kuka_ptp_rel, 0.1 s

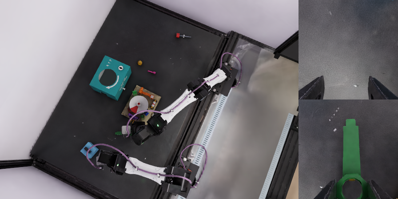R joints 64 144 126 -38 23 28, 326 214 64, 57 28 -77, 48 -88 4, 28. L joints 11 93 64 -47 -5 -19, 330 380 85, 23 13 -97, 50 -87 0, 42. Camera 192 275 1369, 9 -20 -98, -90 -43 0

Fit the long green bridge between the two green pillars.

R: PTP_REL {A1 -0.02, A2 0.38, A3 -1.25, A4 1.37, A5 -0.08, A6 0.02}
R: GRIP(0.0)
L: GRIP(42.3)
